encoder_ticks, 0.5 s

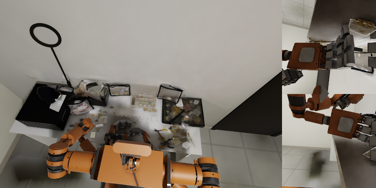R joints 84 -76 -144 -105 -75 28 152, 198 42 113, -54 83 -12, -51 -21 83, 112, tips -128 -32 146, -221 -158 111, -197 -190 111, -168 -214 98. L joints -128 -87 42 103 45 -119 -20, 276 96 123, -21 -97 11, 55 -21 -81, 114, tips -132 42 141, -207 170 112, -182 201 110, -154 226 97. Camera -89 -36 1356, 53 4 -85, 10 -99 2
3004,1180,411,858,1192,2364,3774,112,-128,-32,146,-221,-158,111,-197,-190,111,-168,-214,98,592,1060,2528,3219,2556,697,1823,114,-132,42,141,-207,170,112,-182,201,110,-154,226,97

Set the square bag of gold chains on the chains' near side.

3004,1180,411,858,1192,2364,3774,112,-128,-33,146,-221,-158,112,-197,-190,111,-169,-215,98,589,1062,2532,3215,2559,697,1825,114,-131,42,141,-207,170,112,-183,201,109,-155,226,96
